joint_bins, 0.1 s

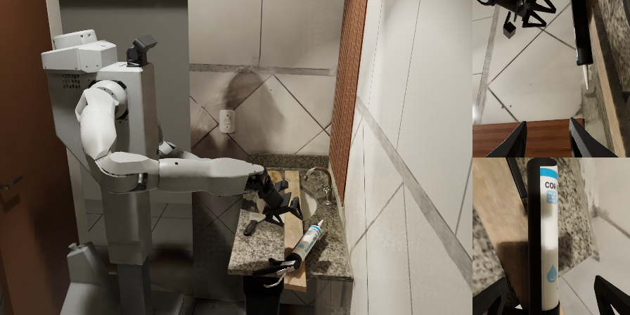R joints -59 -61 69 84 -11 -25 39, 732 -372 150, 57 19 -80, 81 -31 50, 78. L joints 6 26 -37 -101 -76 -8 -9, 553 -44 119, 66 -74 11, 20 3 -98, 37. Torso joints -201. Camera 716 -1759 881, -12 93 -34, 99 12 0

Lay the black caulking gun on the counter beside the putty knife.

127 133 130 117 128 132 134 221 128 128 128 128 128 128 128 107 128
